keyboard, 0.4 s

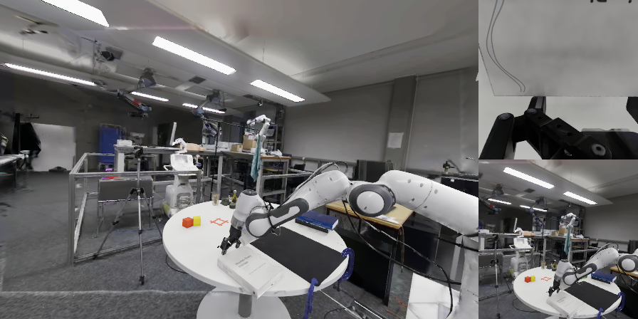R -4 527 858, -20 96 20, -70 1 -71, 88. Camera 548, 1 7 100, 100 -8 0

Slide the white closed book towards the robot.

> d21 s20 k4 l4
